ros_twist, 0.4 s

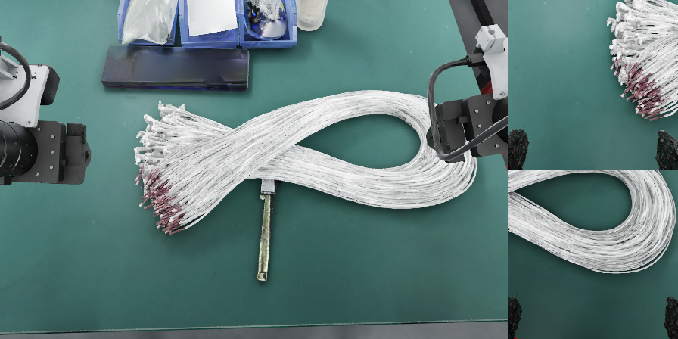R 286 -284 264, 41 7 -91, 18 -98 0, 94. L 266 242 252, 46 -2 -89, -5 -100 0, 83. Camera -2 -1 712, 47 -2 -88, -2 -100 1

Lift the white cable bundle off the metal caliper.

right_twist: {linear: {x: 0.020, y: 0.036, z: -0.055}, angular: {x: -0.05, y: 0.05, z: 0.34}}
right_gripper: {position: 0.094}
left_twist: {linear: {x: 0.000, y: -0.096, z: -0.070}, angular: {x: 0.00, y: -0.05, z: -0.04}}
left_gripper: {position: 0.073}
